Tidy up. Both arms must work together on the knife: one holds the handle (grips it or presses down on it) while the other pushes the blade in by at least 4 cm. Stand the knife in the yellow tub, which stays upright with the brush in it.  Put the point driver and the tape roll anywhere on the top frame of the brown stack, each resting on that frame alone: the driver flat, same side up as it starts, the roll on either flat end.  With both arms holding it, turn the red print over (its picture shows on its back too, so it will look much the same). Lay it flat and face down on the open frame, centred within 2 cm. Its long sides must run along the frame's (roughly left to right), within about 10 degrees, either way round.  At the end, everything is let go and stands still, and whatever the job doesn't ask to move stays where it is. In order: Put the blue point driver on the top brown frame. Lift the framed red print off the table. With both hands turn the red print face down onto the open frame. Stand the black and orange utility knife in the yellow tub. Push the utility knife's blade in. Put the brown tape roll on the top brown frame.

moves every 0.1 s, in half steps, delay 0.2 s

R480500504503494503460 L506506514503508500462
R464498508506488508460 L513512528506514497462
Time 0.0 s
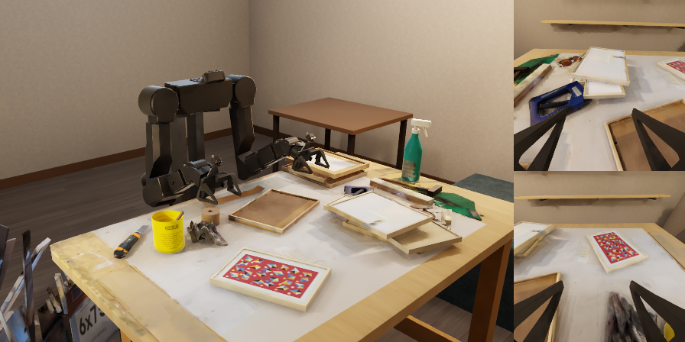C520 R476666636564534431426502433099e394693709 L562668713563536431427499432099e496692802

R432492504505484512460 L531520555512516492475
R418490507506482514479 L532532566514522496495
R427492504504488514494 L531530558514516496500
R432490506503484511500 L536532559514516496500
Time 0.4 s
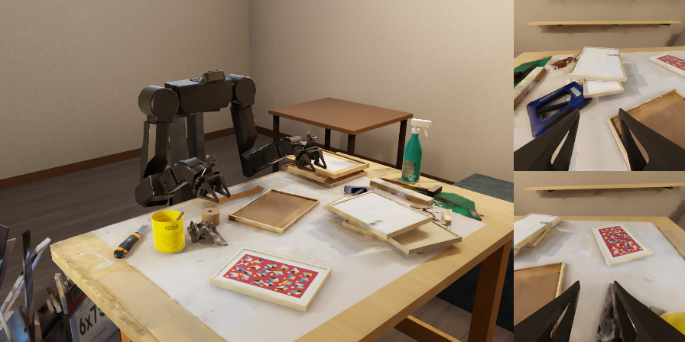C520 R470667638569543441434503425047e385690706 L563669717554536424418502443058e501689812

R430492515508478512500 L528532555511524497500
R428496502504486517500 L536534562515516495500
R442494499505486518500 L544534561518518498500
R451496504512478519500 L541532553515528498500
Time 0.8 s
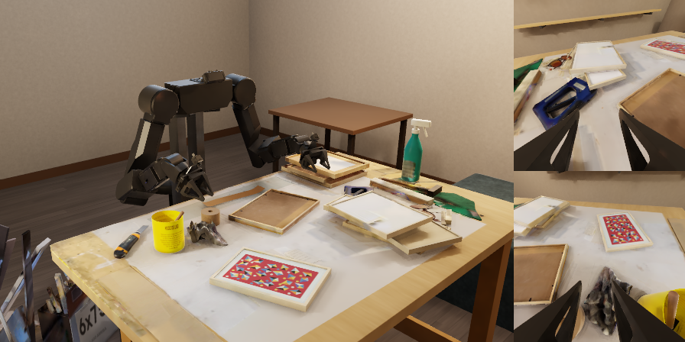C520 R457667640571553454444503417044e369684700 L567674727543540419410509457059e509681829

R461502486513482525500 L567534555524526495500
R480510474514486529500 L580532545525522496500
R524514468518486525500e493432389 L580520513524522497500
R547510459515488525500e513424369 L583512491524522497500
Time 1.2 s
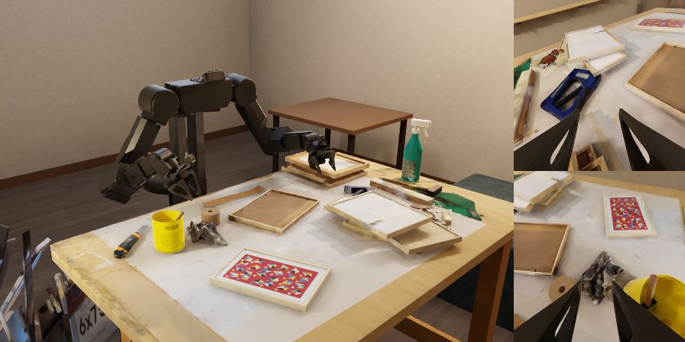C520 R448668641567568469455504411044e358674691 L575679737527549417404516479059e521668840

R528510472508490521500 L559508491515514498500
R541508475509494514500 L555514490516508501500
R554520476515494519500e551464425 L546526479521512503500
R570510464512494516500e563454412 L562516470520510502500
